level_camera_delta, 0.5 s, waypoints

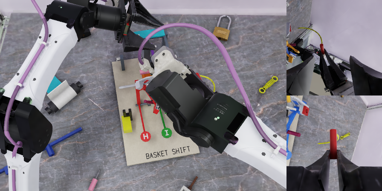R 131 598 304, 15 56 82, 69 -66 32, 11. L 21 565 429, 94 34 5, 31 -91 29, 60. Camera 868, -1 91 42, 100 1 0

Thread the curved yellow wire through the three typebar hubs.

R456460519530507509489 L500499500501500500501
